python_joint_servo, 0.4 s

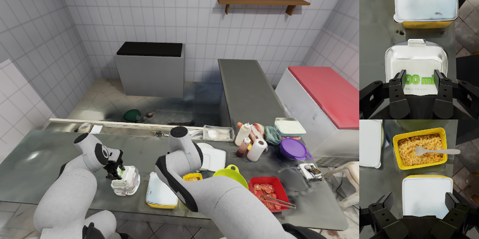R joints 9 -24 29 -143 13 121 73, 328 -42 270, 0 -1 -100, -100 0 0, 85. L joints 38 -35 -30 -161 -38 118 80, 324 294 201, -3 -29 -96, -100 2 2, 46. Camera -60 -70 1072, 69 5 -72, 7 -100 0
right.servo_j([0.154, -0.419, 0.499, -2.493, 0.222, 2.109, 1.280])
right.gripper.move(0.085)
left.servo_j([0.661, -0.607, -0.527, -2.806, -0.656, 2.058, 1.394])
left.gripper.move(0.046)

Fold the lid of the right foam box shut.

left.servo_j([0.601, -0.674, -0.747, -2.864, -0.618, 2.232, 1.179])
